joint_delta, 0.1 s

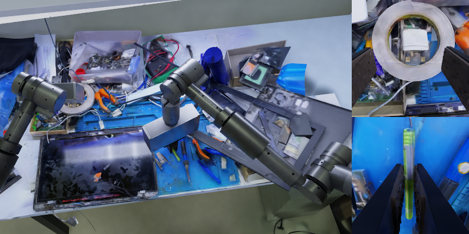R joints 155 -116 -93 -46 12 99 19, 457 15 12, 0 0 -100, 36 -93 0, 8. L joints 51 99 -81 -82 -9 85 -27, 627 311 83, 46 -5 -89, -10 -100 0, 65. Camera 39 61 912, 50 -7 -86, -14 -99 0

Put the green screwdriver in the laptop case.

R504502502488501516502492 L499499499503500503498501
